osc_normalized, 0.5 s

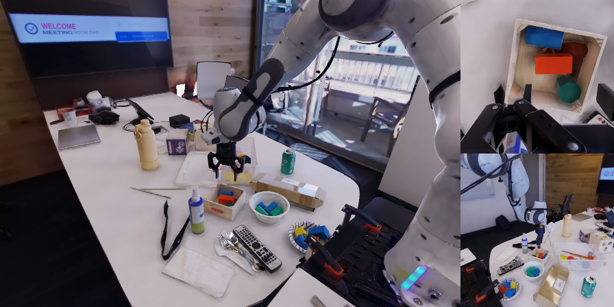R 625 34 143, 0 0 -100, -82 -58 0, 70. Camera 18 530 663, 67 -57 -47, -65 -76 1

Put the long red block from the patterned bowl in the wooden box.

[-0.004, 0.002, -0.003, 0.000, 0.000, 0.000, -0.60]
